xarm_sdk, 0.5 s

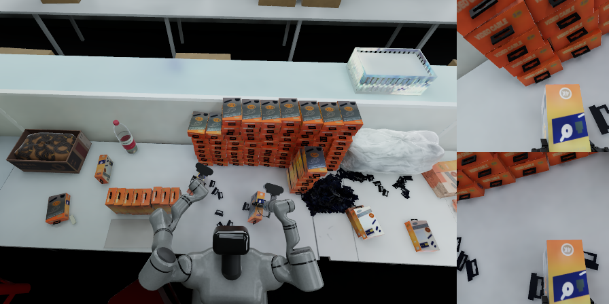R 364 -158 108, 34 22 -91, -18 -94 -30, 46. L 527 187 102, 54 11 -84, -42 -83 -38, 46. Camera -109 14 1395, 54 0 -84, 0 -100 0
right.set_servo_cartesian([363.5, -157.5, 108.4, -162.0, -16.4, -16.2])
right.set_gripper_position(598)
left.set_servo_cartesian([527.0, 187.2, 101.8, -155.7, -23.4, -37.0])
left.set_gripper_position(600)

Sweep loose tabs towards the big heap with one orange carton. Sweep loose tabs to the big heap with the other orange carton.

right.set_servo_cartesian([421.0, -77.5, 91.2, -156.0, -16.5, -22.0])
right.set_gripper_position(384)
left.set_servo_cartesian([539.4, 179.9, 82.3, -155.0, -23.7, -38.9])
left.set_gripper_position(380)
